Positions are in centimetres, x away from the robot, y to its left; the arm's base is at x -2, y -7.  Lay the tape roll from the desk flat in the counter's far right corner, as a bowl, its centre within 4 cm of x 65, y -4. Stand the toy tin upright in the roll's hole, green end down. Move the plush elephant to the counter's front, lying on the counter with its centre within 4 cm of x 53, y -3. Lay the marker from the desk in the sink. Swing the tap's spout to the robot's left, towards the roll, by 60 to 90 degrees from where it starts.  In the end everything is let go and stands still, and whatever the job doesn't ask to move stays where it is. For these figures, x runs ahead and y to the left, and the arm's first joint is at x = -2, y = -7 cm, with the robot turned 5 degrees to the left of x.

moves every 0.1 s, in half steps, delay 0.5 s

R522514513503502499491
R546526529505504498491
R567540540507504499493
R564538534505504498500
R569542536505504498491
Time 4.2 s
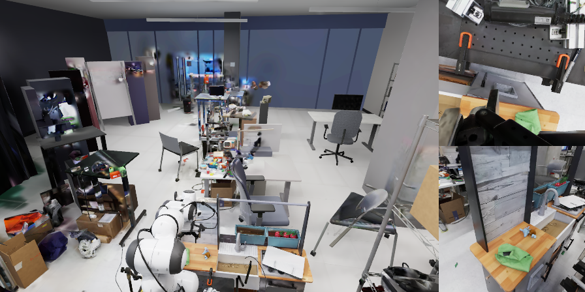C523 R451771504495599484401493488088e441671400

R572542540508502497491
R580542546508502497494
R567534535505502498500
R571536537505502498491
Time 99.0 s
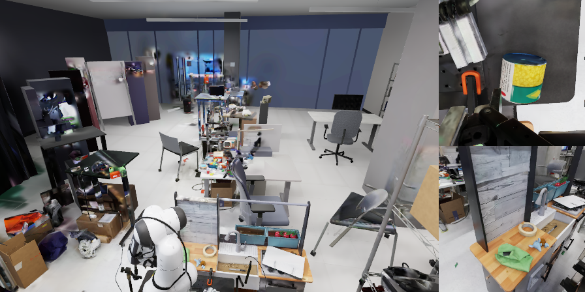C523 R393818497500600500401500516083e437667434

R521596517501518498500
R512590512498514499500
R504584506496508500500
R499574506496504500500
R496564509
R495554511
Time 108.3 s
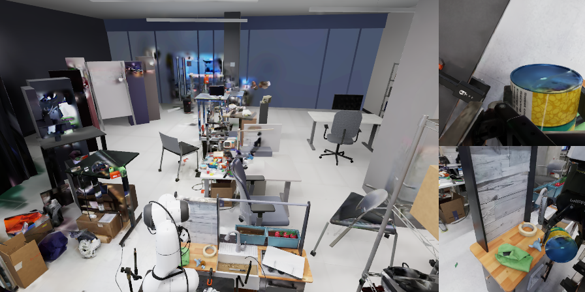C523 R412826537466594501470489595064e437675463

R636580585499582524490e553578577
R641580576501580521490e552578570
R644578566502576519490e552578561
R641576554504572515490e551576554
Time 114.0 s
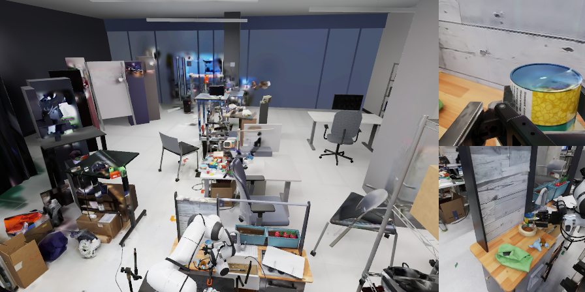C523 R477862590465525590593502536064e479732499

R499546502
R499546502
R499546502
R499546502
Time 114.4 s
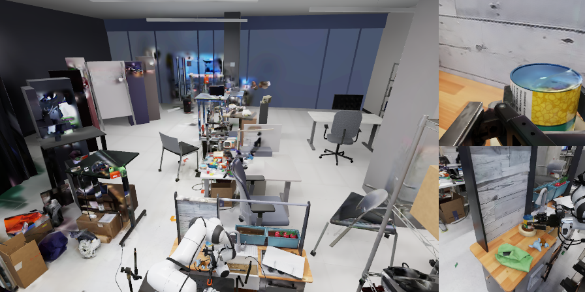C523 R478866591465522591593501535064e480738500

R499544502
R499542502
R499538502
R499534502
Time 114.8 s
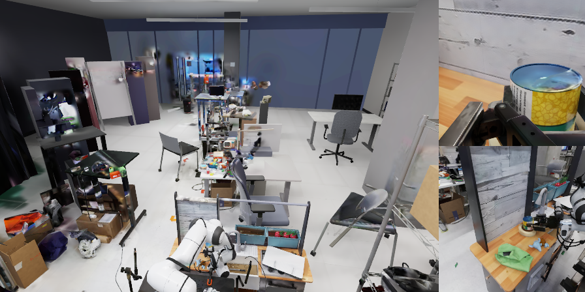C523 R478869591465522591593501536064e480741500

R500530500
R498528499
R498526499
R498526499
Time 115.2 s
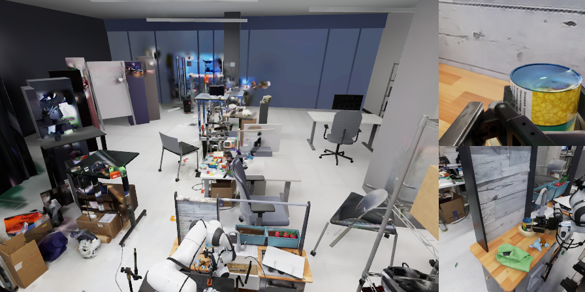C523 R478871592465522591593501536064e480743500

R498524499
R500518500
R502510501
hold
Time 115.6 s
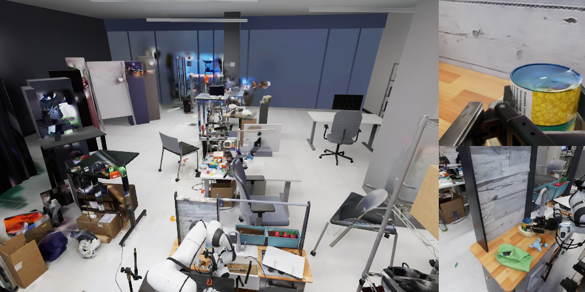C523 R478872592465522591593501536064e480744500

hold
hold
R497498496
R497498496
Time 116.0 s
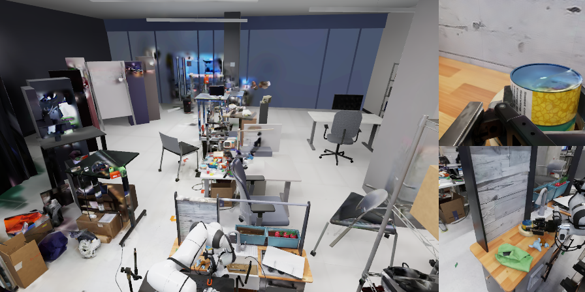C523 R477875592465522591593501536064e480747500

R497498496
R497498496
R497498496
R497498496
R497498496
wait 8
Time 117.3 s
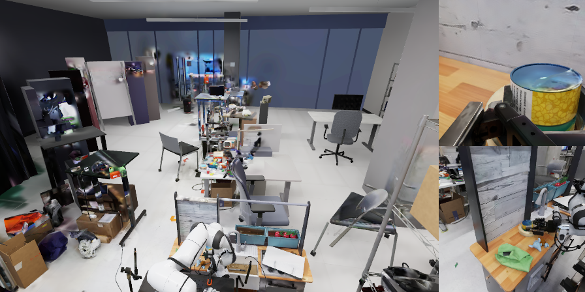C523 R478876592465522591593500536064e481748500

hold
hold
hold
R499500502500500500514
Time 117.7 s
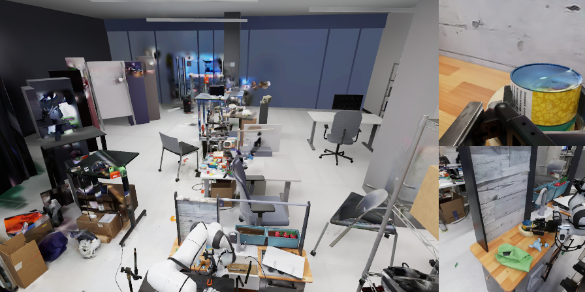C523 R478875591465522591593500536064e481747500

R499500502500500500514
R499500502500500500514
R500502500500500500508
R500502500
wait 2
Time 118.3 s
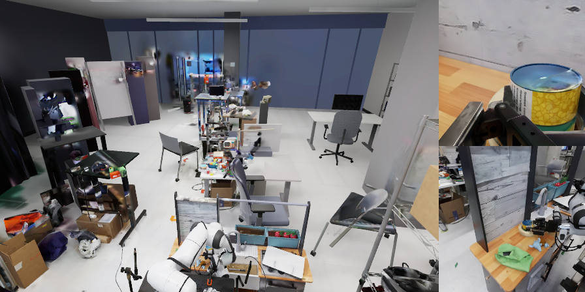C523 R477875591465522591593500536066e481747500

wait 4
R501482498496502498500
R502460496491502496500
R506426487479500492500
R508394479470500488500
R511380465461500488500
R510378452455500487500
R510386438452500485500
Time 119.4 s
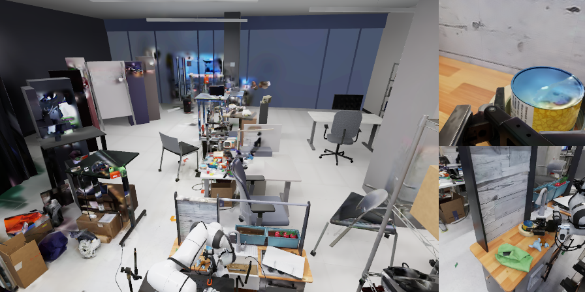C523 R478875591465523591593500536077e480745500

R511396432452502485500
R509402431452502485500
R510408434453502486500
R505432453469502491500
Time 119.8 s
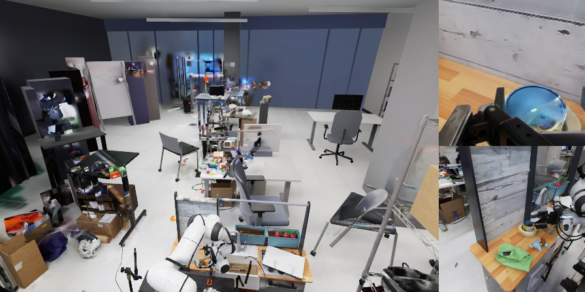C523 R480865590468538587593499535077e477729499

R502456474483502498500
R498480486495502502500
R500498491
R502502496
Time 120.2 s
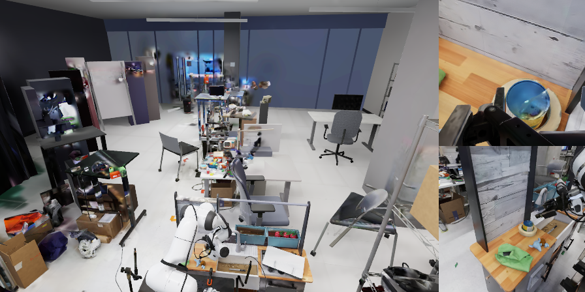C523 R483851582473562574593499536077e469708494

hold
R500496509
R497496510
R497496510
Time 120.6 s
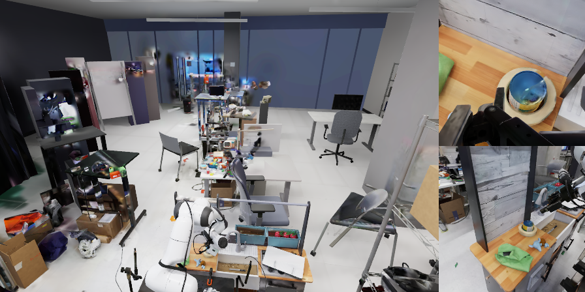C523 R483844577476570567594499535077e464699489

R498496508
R501498507
R502500505
hold
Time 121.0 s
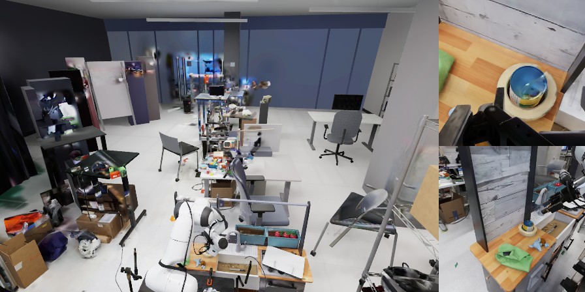C523 R483844576476570567594500535077e464699489

hold
hold
hold
hold
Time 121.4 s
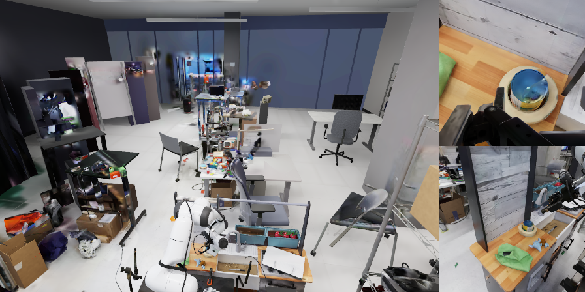C523 R483844577475570567594500535077e464699489

hold
hold
hold
hold
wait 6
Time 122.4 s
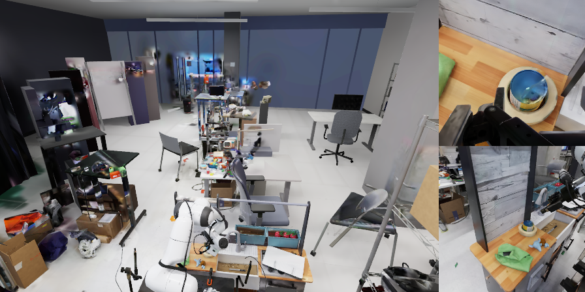C523 R483844577475570567594500535077e464699489

hold
hold
hold
hold
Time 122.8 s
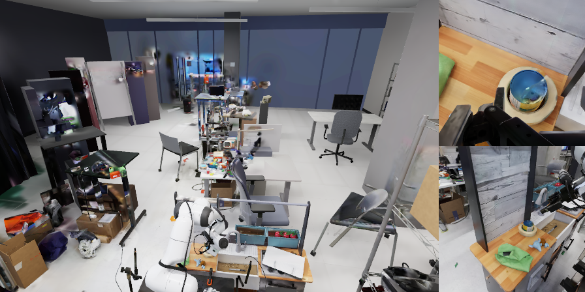C523 R483844577475570567594500535077e464699490

done
